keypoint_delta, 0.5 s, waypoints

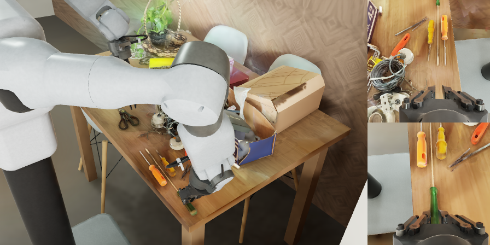R 11 888 763, -21 91 36, 87 0 50, 17. L -177 751 1080, 19 94 -27, -86 3 -51, 16. Camera 902, 0 61 80, 100 0 0

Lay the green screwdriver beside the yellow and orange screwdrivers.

R501500500490500494512500506 L500500500496500497504500502
